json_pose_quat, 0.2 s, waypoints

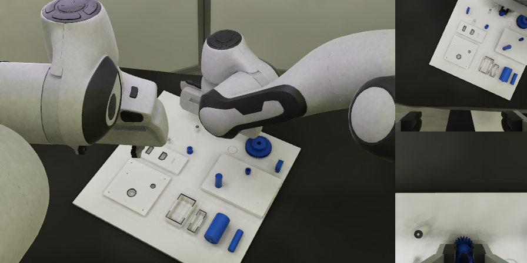R 603 76 29, 0 0 -100, -41 -91 0, 15. L 329 251 302, -1 -1 -100, 1 -100 1, 78. Camera -125 64 955, 61 5 -79, 9 -100 0
{"right": {"position": [0.603, 0.076, 0.029], "rotation": [0.002, 0.978, -0.209, 0.001], "gripper": 0.015}, "left": {"position": [0.329, 0.251, 0.302], "rotation": [0.006, 1.000, 0.004, -0.006], "gripper": 0.078}}

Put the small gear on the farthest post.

{"right": {"position": [0.603, 0.075, 0.031], "rotation": [0.002, 0.978, -0.209, -0.001], "gripper": 0.000}}
